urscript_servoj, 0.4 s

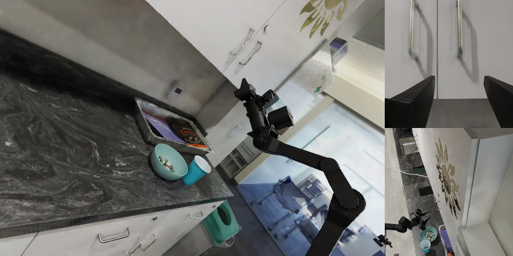R joints -4 110 85 52 -7 4, 572 -23 486, 89 5 45, 7 -100 -1, 48. Camera 118 584 440, 61 -73 -29, -44 -63 64
servoj([-0.0785, 1.9201, 1.4847, 0.9034, -0.1236, 0.0773])
rq_move(112)

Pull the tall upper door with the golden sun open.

servoj([-0.0768, 2.0249, 1.5894, 1.0097, -0.1209, 0.0830])
rq_move(113)
